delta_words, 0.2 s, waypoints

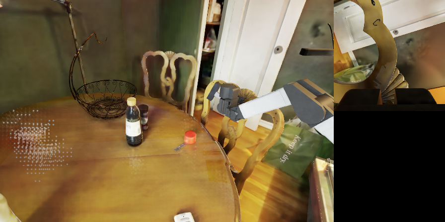R 396 400 779, 57 5 82, 27 -95 -13, 0. Camera 529, 2 53 85, 100 -4 0

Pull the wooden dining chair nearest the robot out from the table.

R right 45 away 13 cw 4
